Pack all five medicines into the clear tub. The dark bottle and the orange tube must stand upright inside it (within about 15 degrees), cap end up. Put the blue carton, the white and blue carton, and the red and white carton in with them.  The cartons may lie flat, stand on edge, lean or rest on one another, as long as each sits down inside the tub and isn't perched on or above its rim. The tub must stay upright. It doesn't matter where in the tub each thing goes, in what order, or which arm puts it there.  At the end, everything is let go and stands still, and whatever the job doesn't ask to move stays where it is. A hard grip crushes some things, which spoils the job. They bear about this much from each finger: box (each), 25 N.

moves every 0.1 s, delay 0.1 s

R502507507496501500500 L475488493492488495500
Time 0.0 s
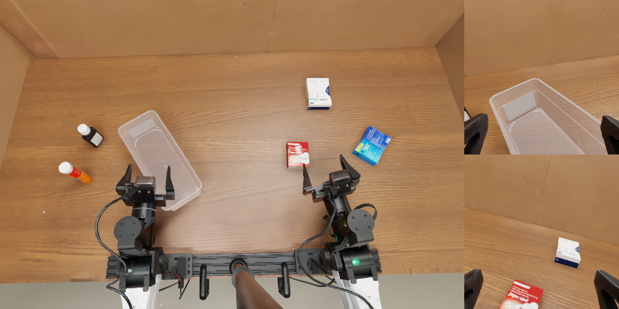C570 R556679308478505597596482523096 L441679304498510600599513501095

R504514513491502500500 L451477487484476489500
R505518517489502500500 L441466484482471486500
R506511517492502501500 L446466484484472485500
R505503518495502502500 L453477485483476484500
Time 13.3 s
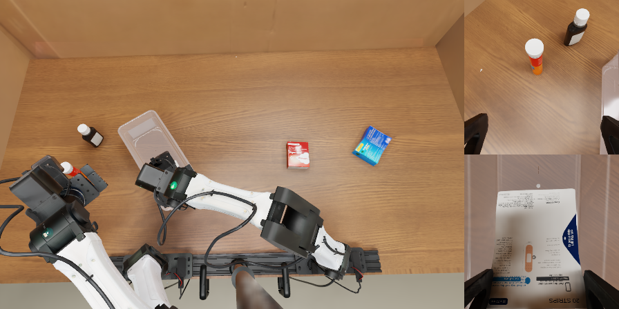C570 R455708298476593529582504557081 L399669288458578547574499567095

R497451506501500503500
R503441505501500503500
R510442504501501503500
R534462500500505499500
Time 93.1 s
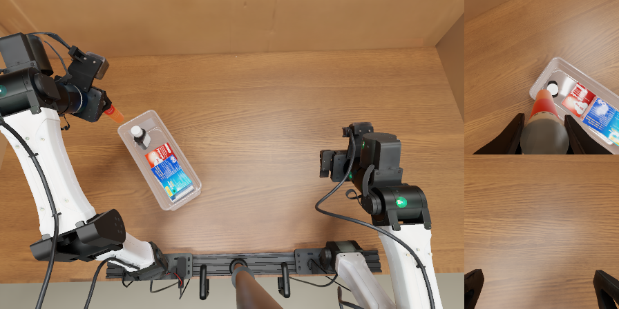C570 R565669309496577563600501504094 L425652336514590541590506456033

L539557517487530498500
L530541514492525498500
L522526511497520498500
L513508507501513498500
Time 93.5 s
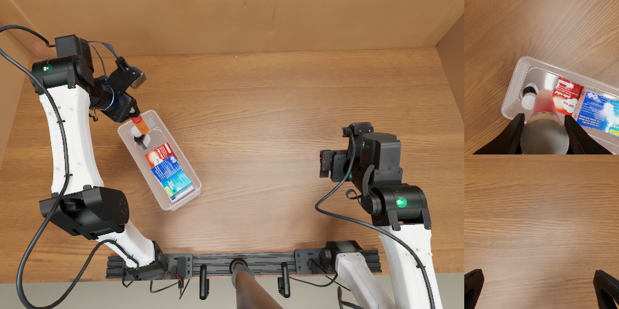C570 R565669309496577563600501504094 L432667339522594525579498438033

L510500504503509498500
L509498503502506498500
L509498503502504498500
L508498503502504498500
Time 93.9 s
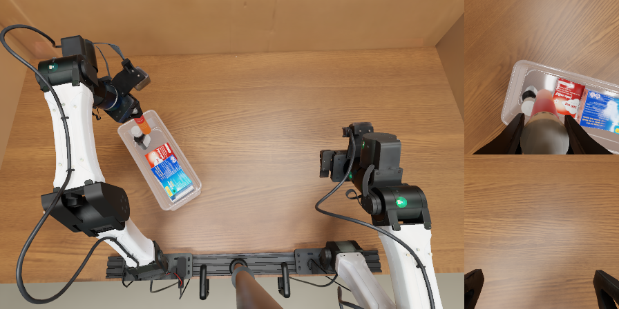C570 R565669309496577563600501504094 L433667340523594525576499435033

L508498503502504498500
L506498502501503498500
L504498502
L502499502
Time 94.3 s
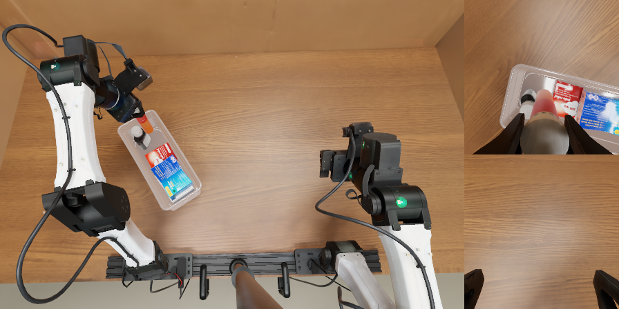C570 R565669309496577563600501504094 L434667340525593525574498433033

L501499501
L500498501
L500497501
L500497501
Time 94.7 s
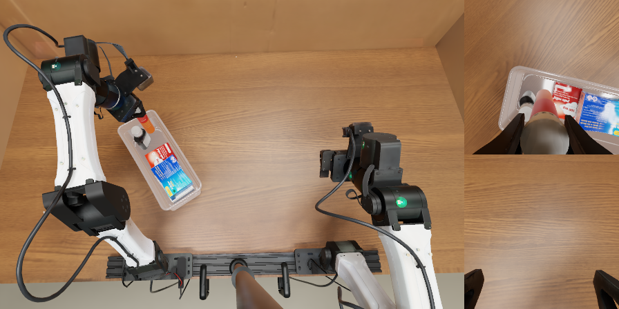C570 R565669309496577563600501504094 L434667340525593525574498432033

L500498500
hold
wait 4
L501517497499500499500
L503534494497499499500
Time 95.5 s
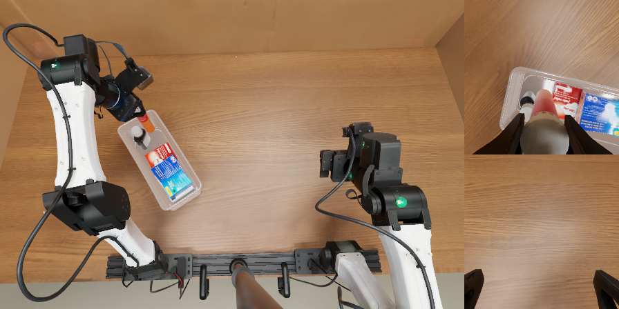C570 R565669309496577563600501504094 L434670341526593525574498432033

L503547491496499499500
L503544489
L502537492
L501534493
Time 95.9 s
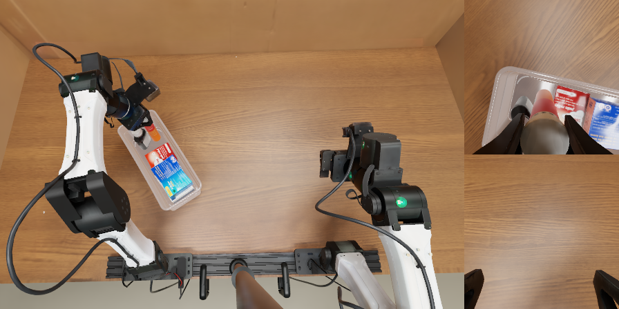C570 R565669309496577563600501504094 L435686341527594522573495432033

L500529495502499501500
L499523496502499501500
L499512497503499501500
L499505497503499501500
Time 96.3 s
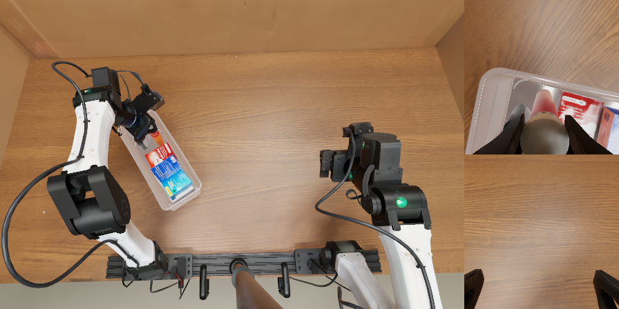C570 R565669309496577563600501504094 L435695342527593525573497432033

L499503496
L499503495
L499503494
L499503494
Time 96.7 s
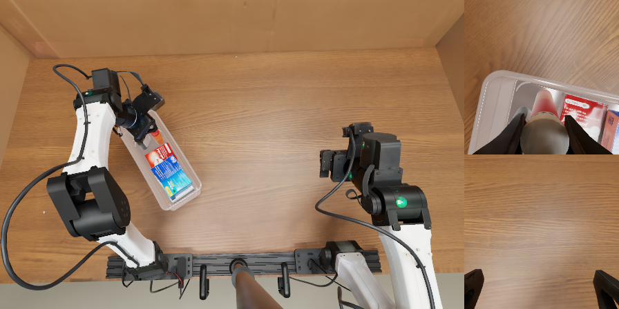C570 R565669309496577563600501504094 L435695342526593526573498432033

L499503494
L499503494
L499503495
L499503496
L498503497
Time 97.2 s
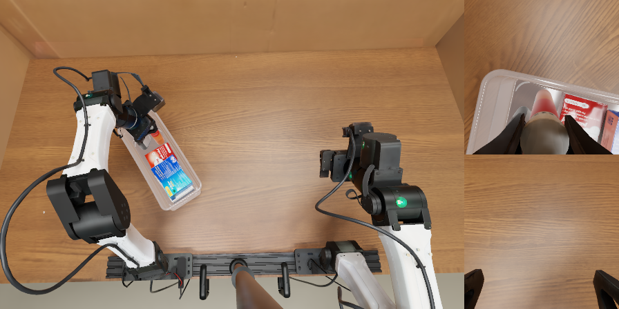C570 R565669309496577563600501504094 L435695341526593527573499432033

L498503497
L498503498
L498503498
L499502498
L499502498
L499503498
L499502498
L499502498
L499502499
L499502500
L500502500
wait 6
L500501500499500500520
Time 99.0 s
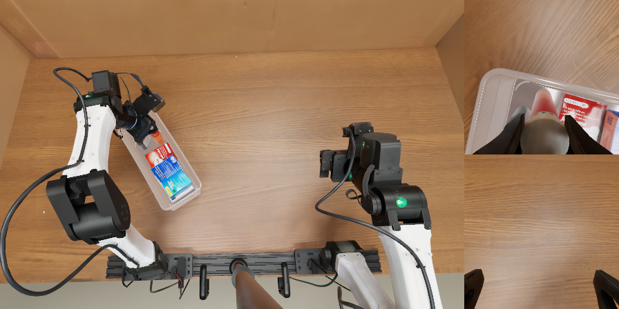C570 R565669309496577563600501504094 L435696341525593527574499433037

L500501500499500500520
L500498503501501500511
L501495505
L497473499505497499500
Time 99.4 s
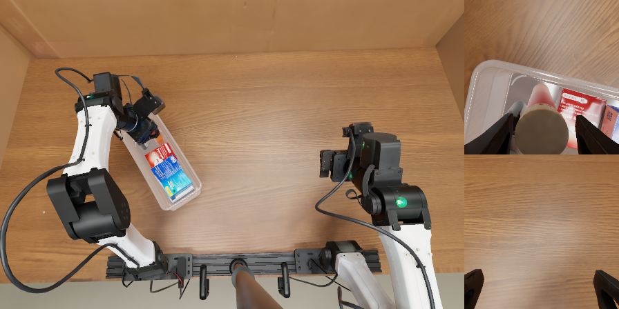C570 R565669309496577563600501504094 L435697338525594523575496434052

L493451492507493499500
L491442483510482499500
L487437481515473500500
L485451472515467499540
L482469466512465498540
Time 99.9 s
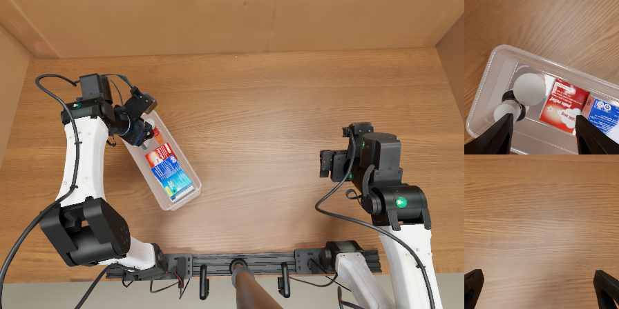C570 R565669309496577563600501504094 L433682331519591537586503449074

L480479462510464497521
L479479461510463497500
L478476459512462498500
L476474459513461498500
